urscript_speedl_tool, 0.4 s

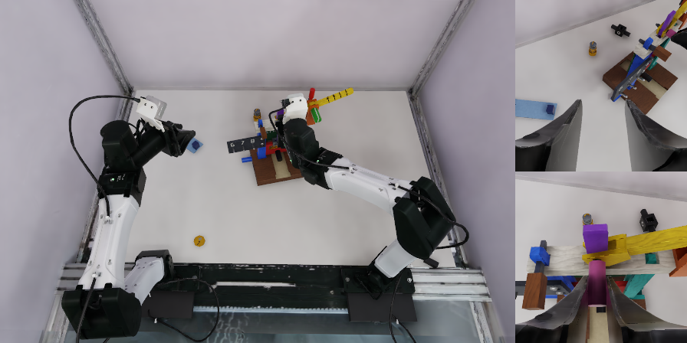R 68 758 581, -20 26 95, 98 1 20, 16. L -196 670 506, 56 14 81, 83 -12 -55, 37. Camera 990, -1 87 49, 100 1 0

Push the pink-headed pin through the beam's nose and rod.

speedl(in_tool([0.004, -0.001, 0.006, 0.00, 0.00, 0.00]), a=5) # right
rq_move(255) # right
speedl(in_tool([0.000, 0.000, 0.000, 0.00, 0.00, 0.00]), a=5) # left
rq_move(145) # left
